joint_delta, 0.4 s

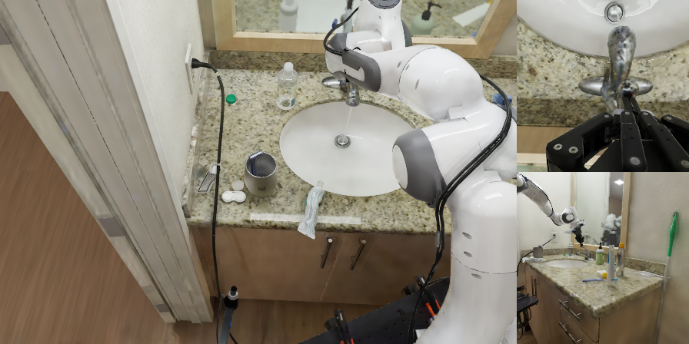R joints -1 33 -14 -90 4 142 10, 753 -186 144, 30 -15 -94, 44 90 0, 0. Camera -12 416 1073, 50 -20 -84, -37 -93 0

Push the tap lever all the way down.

R510481495459495522510501
